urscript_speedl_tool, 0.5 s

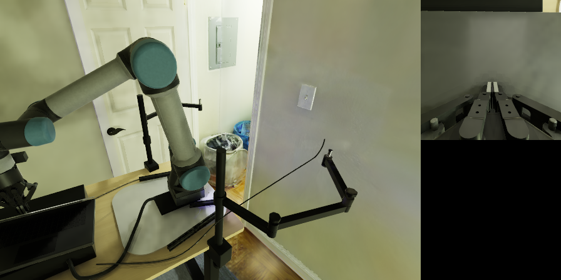R -591 527 494, 1 100 0, 91 0 41, 1. Camera 687, 0 49 87, 100 0 0

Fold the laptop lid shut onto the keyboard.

speedl(in_tool([-0.069, -0.002, 0.160, 0.00, 0.00, 0.00]), a=5)
rq_move(255)
